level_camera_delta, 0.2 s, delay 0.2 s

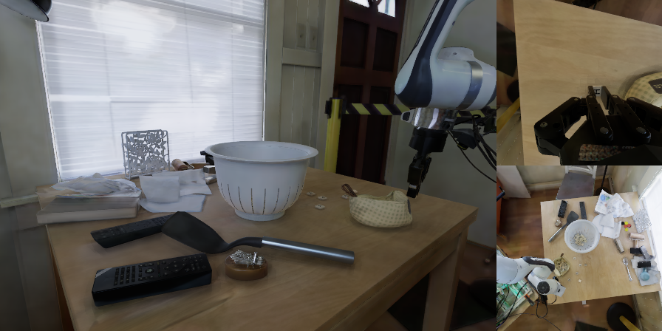R 432 233 724, -8 99 9, -65 2 -76, 17. Camera 275, 0 23 97, 100 -1 0

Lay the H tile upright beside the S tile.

R478483518498542500483
